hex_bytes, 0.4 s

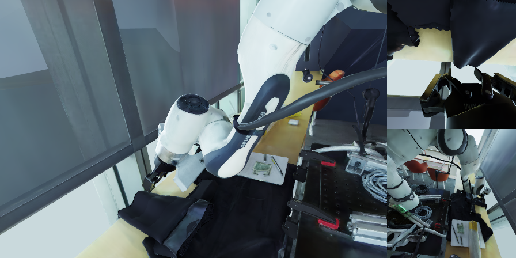R -161 404 500, -44 84 31, -51 4 -86, 70. Camera 515, -4 41 91, 100 9 0

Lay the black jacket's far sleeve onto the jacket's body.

7A280386B7FA8267F735B
